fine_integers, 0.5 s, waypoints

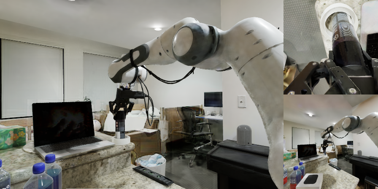R 780 -166 252, 31 -5 -95, 21 98 2, 52. Camera 23 399 365, 72 -70 1, -70 -72 -1
78009,-16616,25205,3001,28025,-249,5224

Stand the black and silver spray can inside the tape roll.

77948,-17089,25116,3062,27809,-552,1205
